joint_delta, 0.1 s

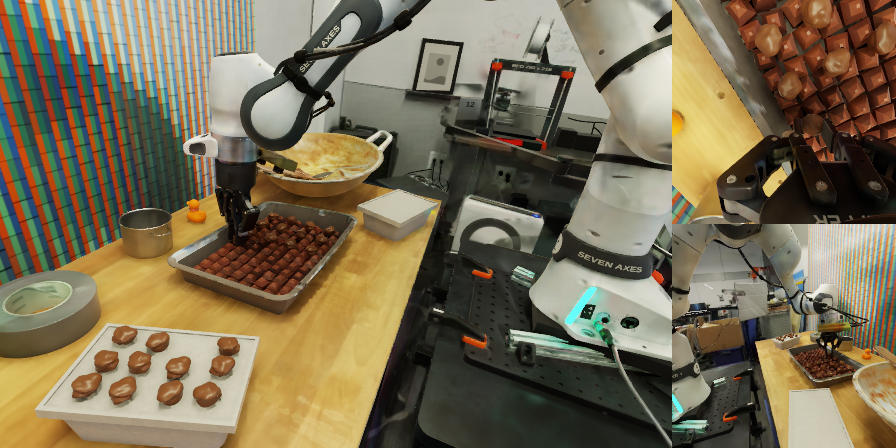R joints -4 40 16 -105 -17 143 -44, 628 127 40, 0 0 -100, -92 39 0, 24. Camera 194 665 417, 34 -83 -44, -90 -42 11

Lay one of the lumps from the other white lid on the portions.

R500500500500500500500511
